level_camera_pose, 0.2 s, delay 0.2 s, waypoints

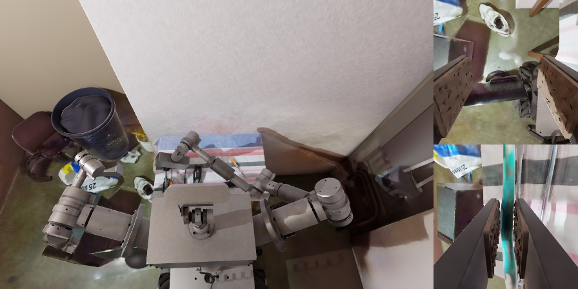R -278 1174 531, -42 90 11, 91 42 3, 10. L -508 1098 460, 0 99 17, 100 0 2, 50. Camera 1241, -1 87 50, 100 1 0
R431793383458590511591542503010 L373775365500599517600500502050

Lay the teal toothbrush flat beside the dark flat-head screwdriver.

R423794380459590511591541503000 L373775365499599516600500501050
